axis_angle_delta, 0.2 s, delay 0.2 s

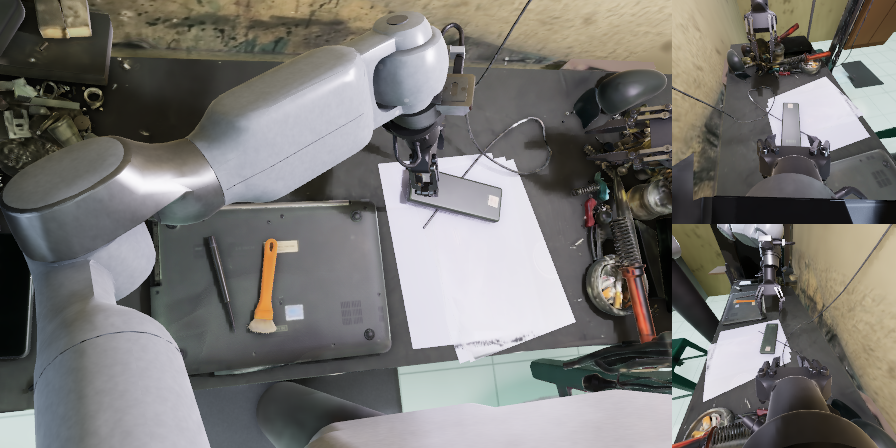R 400 -424 138, 13 69 -71, 98 -19 -1, 43. L 378 -177 89, -16 -53 -83, -96 26 2, 80. Camera 154 201 846, 19 -26 -95, -10 -96 25

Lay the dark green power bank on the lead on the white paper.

right position: 0.1 -0.5 1.1; rotation: 0.49 -0.82 -0.30 0.2; gripper: 4.4
left position: 0.7 1.7 1.5; rotation: -0.79 -0.42 0.45 0.3; gripper: 8.1
